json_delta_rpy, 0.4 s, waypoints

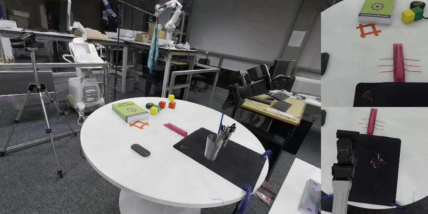R 483 104 289, 82 18 -55, 16 -98 -8, 5. Camera 165 865 559, 65 -66 -38, -67 -73 13

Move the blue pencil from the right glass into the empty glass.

{"arm": {"position": {"x": 21.0, "y": 6.9, "z": -73.9}, "rotation": {"roll": -1.2, "pitch": 6.0, "yaw": 0.0}, "grip": 0.00}}
